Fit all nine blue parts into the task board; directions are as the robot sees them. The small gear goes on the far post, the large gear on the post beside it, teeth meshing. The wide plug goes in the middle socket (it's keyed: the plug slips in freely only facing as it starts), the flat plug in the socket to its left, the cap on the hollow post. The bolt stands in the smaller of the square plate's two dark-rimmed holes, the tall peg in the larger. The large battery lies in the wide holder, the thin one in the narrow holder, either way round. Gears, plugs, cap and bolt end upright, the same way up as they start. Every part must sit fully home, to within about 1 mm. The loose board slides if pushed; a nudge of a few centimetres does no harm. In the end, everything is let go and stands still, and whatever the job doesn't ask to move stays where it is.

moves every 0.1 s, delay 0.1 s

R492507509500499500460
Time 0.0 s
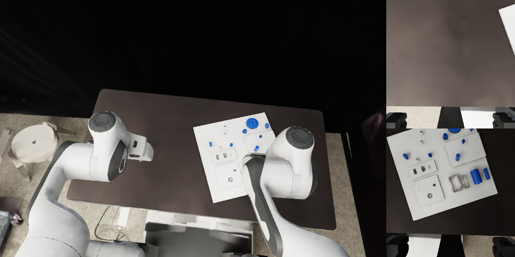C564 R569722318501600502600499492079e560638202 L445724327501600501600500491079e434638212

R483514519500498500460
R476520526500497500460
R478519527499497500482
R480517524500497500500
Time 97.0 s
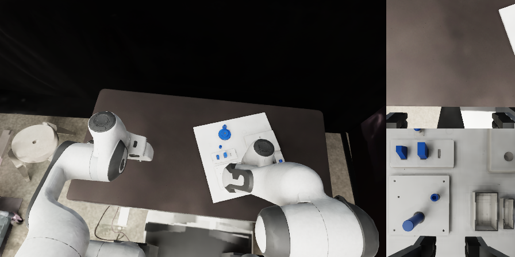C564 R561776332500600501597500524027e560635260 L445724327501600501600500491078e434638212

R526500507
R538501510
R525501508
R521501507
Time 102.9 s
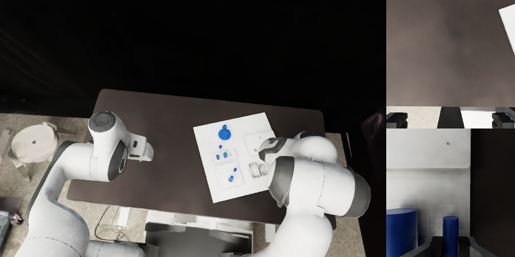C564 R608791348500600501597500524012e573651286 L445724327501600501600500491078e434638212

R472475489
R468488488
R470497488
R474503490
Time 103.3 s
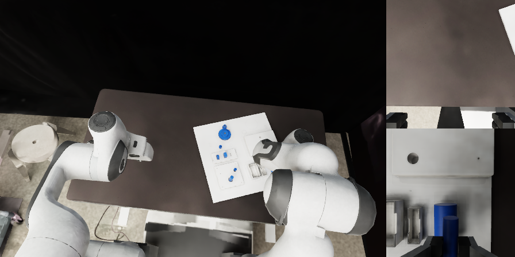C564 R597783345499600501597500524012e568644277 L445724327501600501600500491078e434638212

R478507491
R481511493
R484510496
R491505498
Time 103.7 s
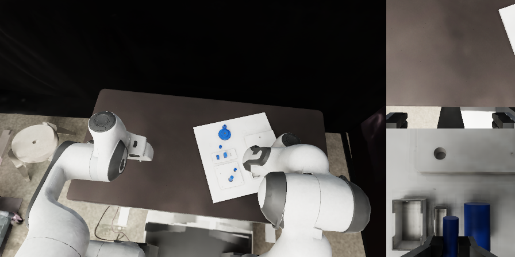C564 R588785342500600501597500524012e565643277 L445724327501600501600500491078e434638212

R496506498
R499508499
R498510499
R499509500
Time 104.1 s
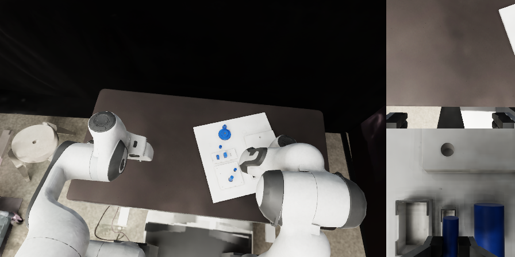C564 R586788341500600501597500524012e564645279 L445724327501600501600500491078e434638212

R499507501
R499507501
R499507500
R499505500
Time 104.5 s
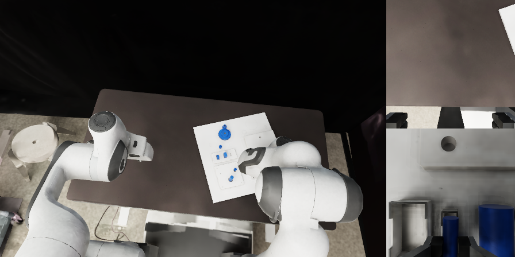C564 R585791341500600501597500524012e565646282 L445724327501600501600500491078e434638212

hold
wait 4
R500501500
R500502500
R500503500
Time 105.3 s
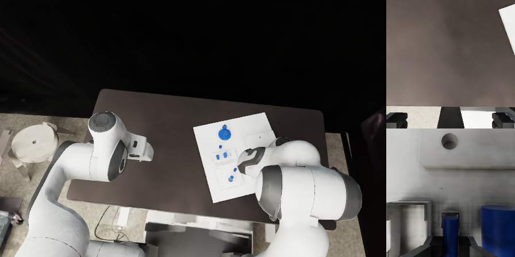C564 R585792341500600501597500524012e565647283 L445724327501600501600500491078e434638212

R500503500
R500503500
R501504500
R501503501
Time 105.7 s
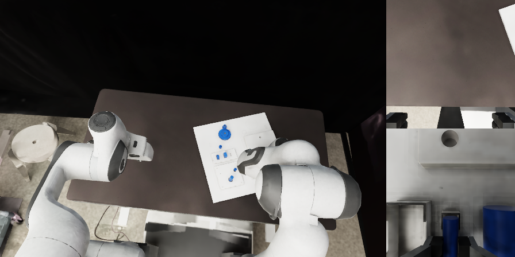C564 R585793341500600501597500524012e565648283 L445724327501600501600500491078e434638212

hold
hold
hold
hold
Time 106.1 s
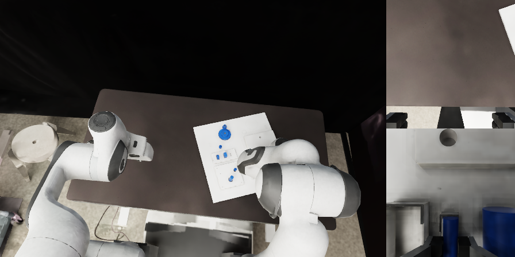C564 R585794341500600501597500524012e565648284 L445724327501600501600500491078e434638212

R499502499
R499505499
R500504500
R501502501
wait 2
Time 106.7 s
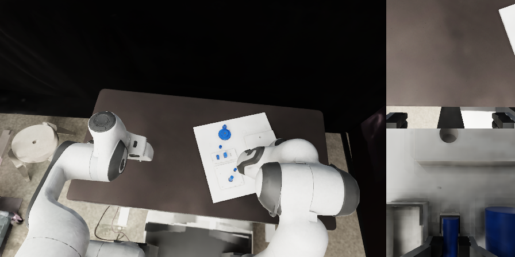C564 R585795341500600501597500524012e566649285 L445724327501600501600500491078e434638212

hold
R501500500500499500514
R501499500500499500505
hold
R498500500
hold
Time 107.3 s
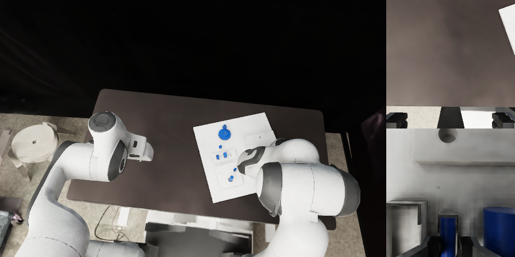C564 R585795341500600501597500525015e566649285 L445724327501600501600500491078e434638212

hold
hold
hold
hold
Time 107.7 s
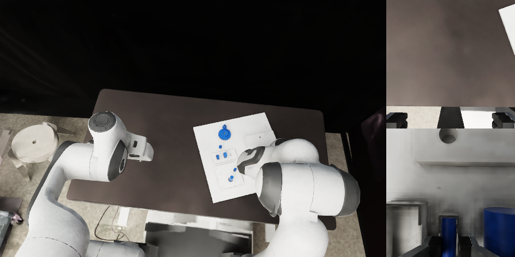C564 R586795341500600501597500525014e566648284 L445724327501600501600500491078e434638212

hold
R500494500
R500487500
R502477499
R503471499
R512478499
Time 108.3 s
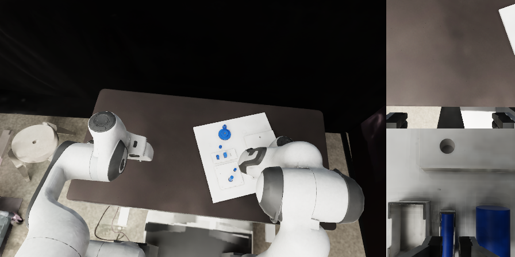C564 R586789342500600501597500525015e565646281 L445724327501600501600500491078e434638212

R516488499
R518497499500499500500
R514497501
R507497502
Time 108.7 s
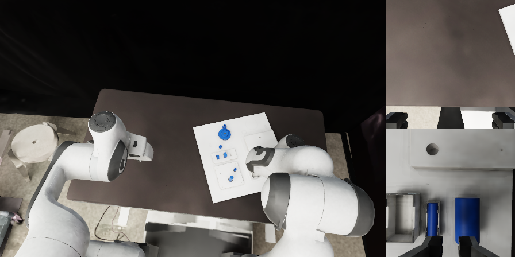C564 R592784341500600501597499525015e567643276 L445724327501600501600500491078e434638212

R505500500
R505503500
R507504500
R507505502500499500500
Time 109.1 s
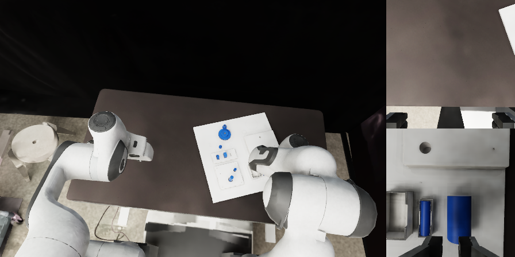C564 R595784341500600501597499525015e568643276 L445724327501600501600500491078e434638212

R505504502
R505504501
R503503501
R501502501
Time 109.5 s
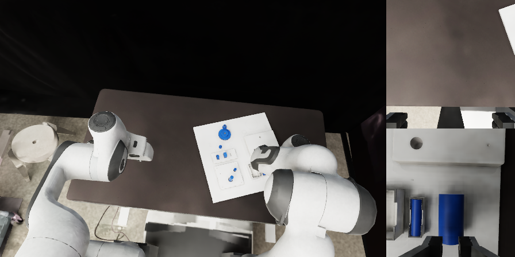C564 R598785341500600501597499526015e569644277 L445724327501600501600500491078e434638212

hold
hold
hold
hold
R499502504500500500531
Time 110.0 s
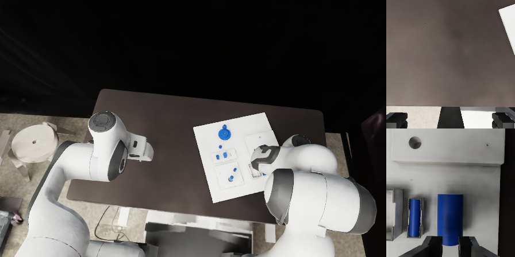C564 R598786341500600501596499526015e569644278 L445724327501600501600500491078e434638212

R498504507500500500531
R497509508500500500519
R497512506
R498512504
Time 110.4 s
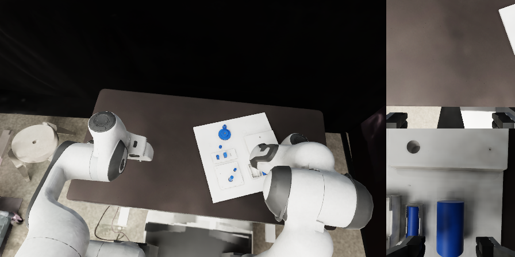C564 R597788344500600501596499526047e569646280 L445724327501600501600500491078e434638212

R500506503
R500504502
R500505501
R499508500
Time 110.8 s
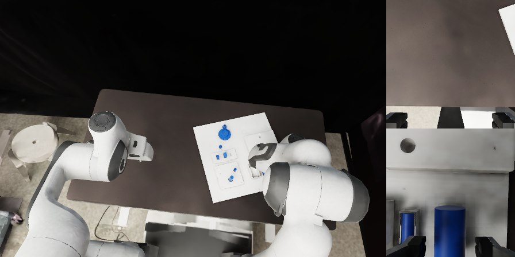C564 R597791344500600501596499526046e569648283 L445724327501600501600500491078e434638212

R500508501
R500507501
R500504501
hold
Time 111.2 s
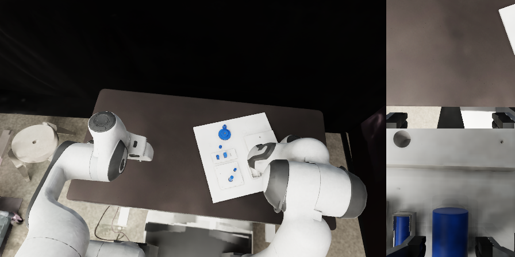C564 R597794345500600501596499526046e570650286 L445724327501600501600500491078e434638212

hold
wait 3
R500500499499500500491
R500500499500500500491
R500500500500500500483
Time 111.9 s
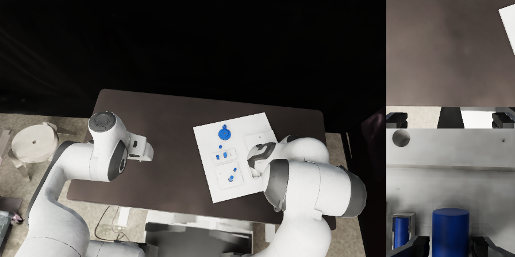C564 R597794345500600501596500526036e570650286 L445724327501600501600500491078e434638212

R500500500500500500483
R500500500500500500483
R500500500500500500491
R500500500500500500491
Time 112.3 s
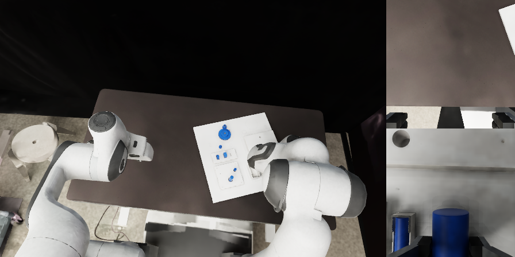C564 R597794345500600501596499526031e570650286 L445724327501600501600500491078e434638212

R500500500500500500491
hold
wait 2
R498490499
R497481499
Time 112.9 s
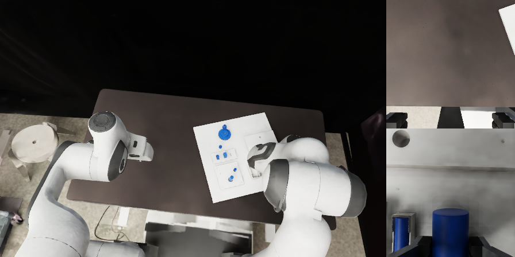C564 R597794345500600501596500526031e570649285 L445724327501600501600500491078e434638212

R485476496
R474479492
R476489493499501500490
R479495494
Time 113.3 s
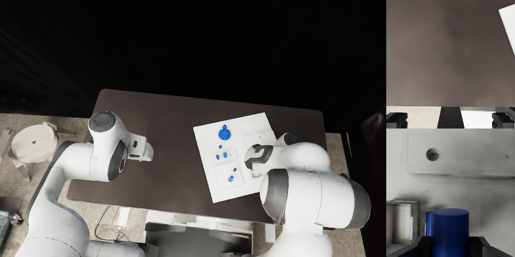C564 R589786343500600501596500526031e566644278 L445724327501600501600500491078e434638212

R483500495
R479501494
R480499495501501499490
R488499497
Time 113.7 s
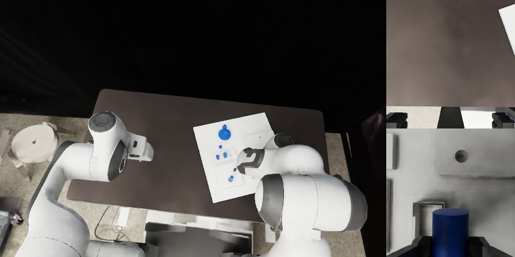C564 R581785341499600500597500525031e563643276 L445724327501600501600500491078e434638212

R492501497
R493504498
R494505499
R494505500
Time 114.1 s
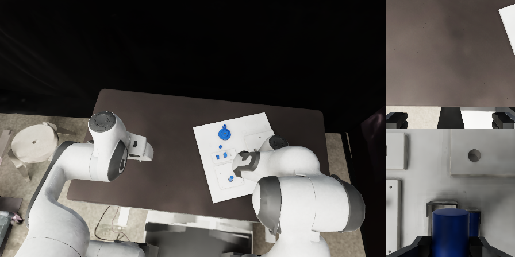C564 R577786340500600501597500525031e562642276 L445724327501600501600500491078e434638212

R494504500
R494504499
R496504499
R498502500
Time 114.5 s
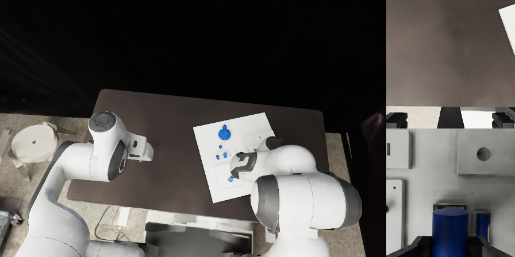C564 R575788340500600501597500525031e561643277 L445724327501600501600500491078e434638212

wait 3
R500501501
R500502501
R500503500
R500504500
R500504501
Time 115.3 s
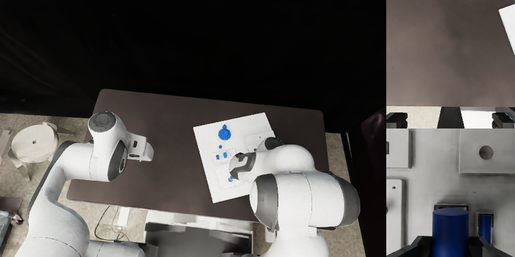C564 R574789340500600501597500525031e561644278 L445724327501600501600500491078e434638212

R500504501
R500503501
hold
hold
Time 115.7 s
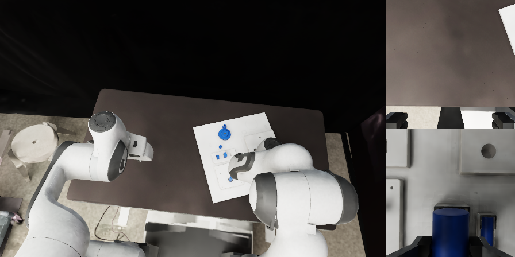C564 R574790340500600501597500525031e561644279 L445724327501600501600500491078e434638212

hold
R501503500
R501506500
R500506500
R500506501
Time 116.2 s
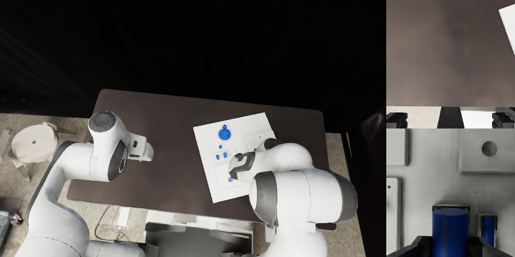C564 R575791339500600501597500525031e561645280 L445724327501600501600500491078e434638212

R500506501
R501506500
R500504500
R499501501
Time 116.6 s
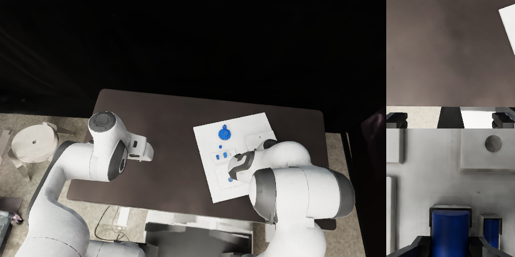C564 R575793339500600501597500525031e561647282 L445724327501600501600500491078e434638212

hold
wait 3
R500500500500500500516
R500500500500500500516
R500499500500500500514
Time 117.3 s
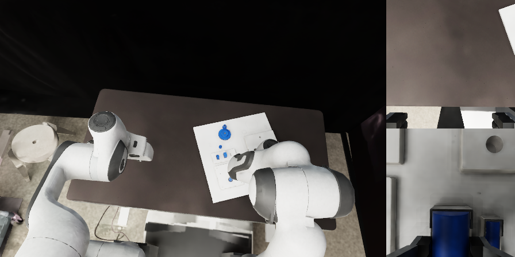C564 R574793340500600501597500525040e561647282 L445724327501600501600500491078e434638212

hold
hold
hold
hold
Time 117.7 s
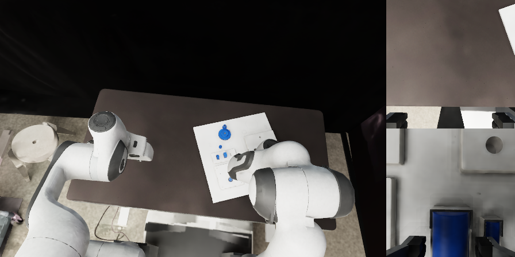C564 R574793340500600501597500525046e561646282 L445724327501600501600500491078e434638212

R500492499
R500484499
R499470500
R498463500
R495455503
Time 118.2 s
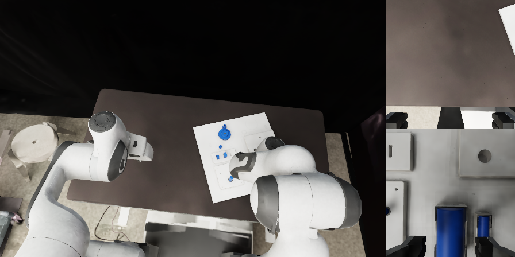C564 R574785340500600501597500525046e561642275 L445724327501600501600500491078e434638212

R492452505
R487451509
R485454511
R486464511
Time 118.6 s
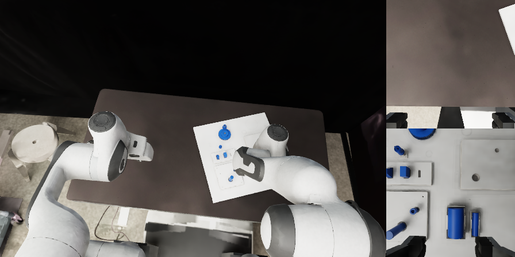C564 R570765343500600501597500525046e563635259 L445724327501600501600500491078e434638212

R487472510
R493487505
R497496502
R501502499
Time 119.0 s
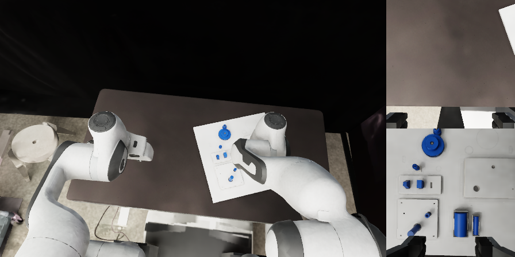C564 R566756347500600501597500525046e564633252 L445724327501600501600500491078e434638212

hold
hold
hold
hold
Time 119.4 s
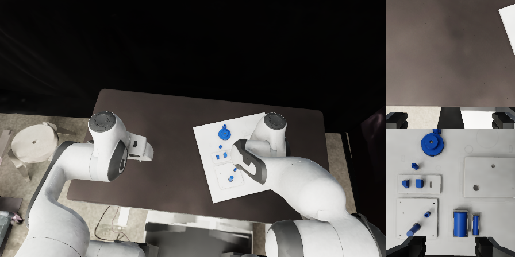C564 R566756346500600501597500525046e564633252 L445724327501600501600500491078e434638212

hold
hold
hold
hold
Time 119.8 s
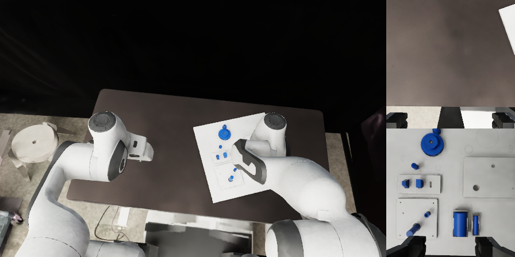C564 R566756347500600501597500525046e564633252 L445724327501600501600500491078e434638212

hold
hold
hold
hold
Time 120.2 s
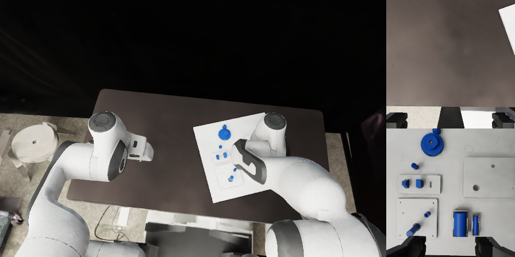C564 R566756347500600501597500525046e564633252 L445724327501600501600500491078e434638212

hold
hold
hold
hold
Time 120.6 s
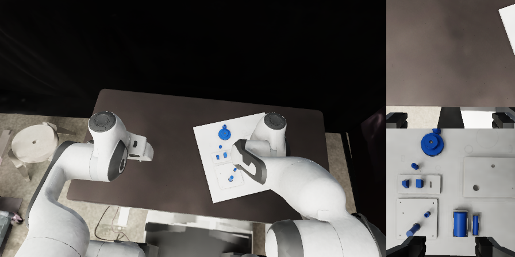C564 R566756347500600501597500525046e564633252 L445724327501600501600500491078e434638212

done
